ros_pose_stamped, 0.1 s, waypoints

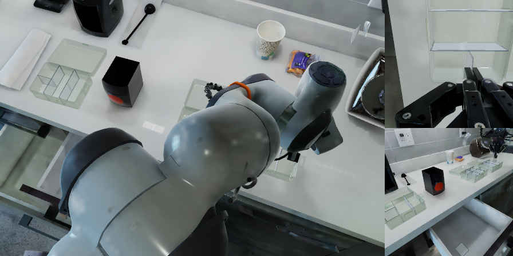R 394 -386 88, -3 -6 -100, 97 -26 -1, 1. Camera -1 -151 962, 45 4 -89, 9 -100 0
pose: {position: {x: 0.3940, y: -0.3859, z: 0.0882}, orientation: {x: 0.793, y: 0.608, z: -0.030, w: 0.015}}
gripper: {position: 0.0013}

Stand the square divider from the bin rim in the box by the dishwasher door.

pose: {position: {x: 0.3944, y: -0.3879, z: 0.0669}, orientation: {x: 0.791, y: 0.611, z: -0.026, w: 0.012}}
gripper: {position: 0.0000}
